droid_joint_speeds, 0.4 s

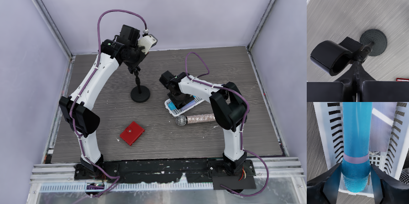R joints 37 113 82 -53 21 98, 328 -84 43, 30 -22 -93, -85 -51 -15, 45. L joints -29 108 119 -62 -3 22, 413 104 262, 57 -26 -78, -68 -68 -27, 0. Camera -196 -2 953, 51 4 -86, -1 -100 -5

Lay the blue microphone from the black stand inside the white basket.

[0.00, 0.01, -0.05, 0.05, 0.01, 0.01, 0.62, 0.00, 0.00, 0.00, 0.00, 0.00, 0.00, 1.00]
